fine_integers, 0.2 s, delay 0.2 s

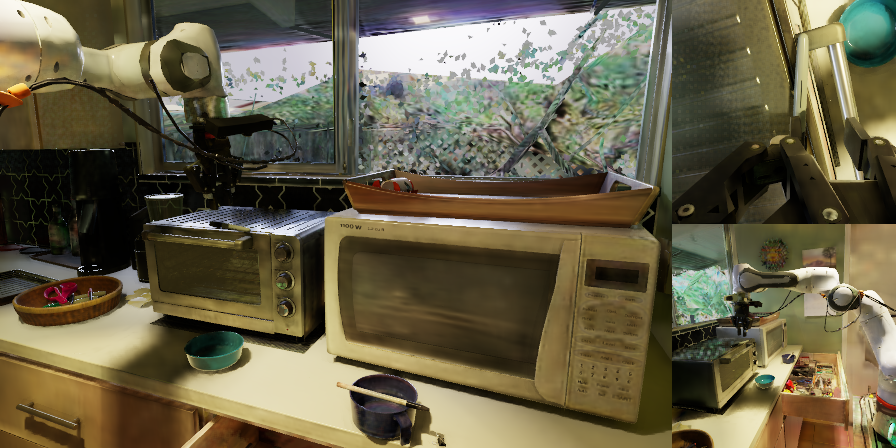R 712 37 317, 12 -1 -99, -98 13 -12, 36. Camera 52 -625 438, 85 49 -19, 50 -87 -1
71226,3685,31673,-20136,22974,-1356,3577

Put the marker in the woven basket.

72905,3413,30778,-20290,22611,-744,3506
